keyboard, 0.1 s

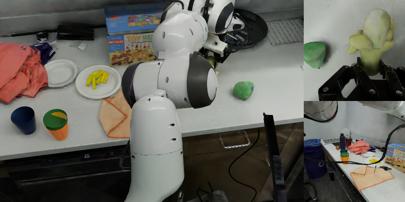R 221 930 975, 0 100 -1, -82 0 57, 40. Camera 1015, 0 76 65, 100 0 0

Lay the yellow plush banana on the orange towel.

> w1 x39
